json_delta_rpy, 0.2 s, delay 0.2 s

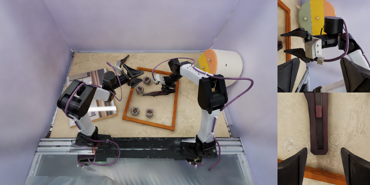R 374 -121 40, -7 42 -91, 98 20 1, 58. L 362 58 191, 63 -77 -2, -4 -6 100, 72. Camera -118 30 856, 48 4 -88, 9 -100 0

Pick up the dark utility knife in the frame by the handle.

{"right": {"position": {"x": -0.8, "y": -0.3, "z": -4.5}, "rotation": {"roll": -0.2, "pitch": 0.1, "yaw": 0.1}, "grip": 0.67}, "left": {"grip": 0.83}}
